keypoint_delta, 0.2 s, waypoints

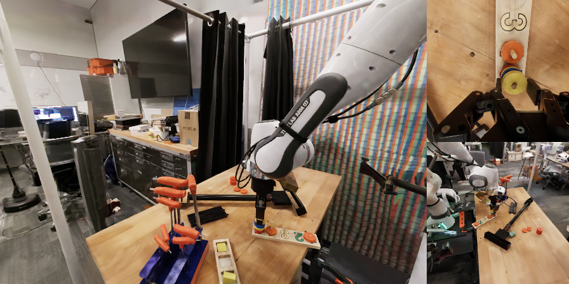R 155 410 528, 0 100 1, -28 1 -96, 36. Camera 474, -1 24 97, 100 2 0

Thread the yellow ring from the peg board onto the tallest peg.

R495501500488500463509499531
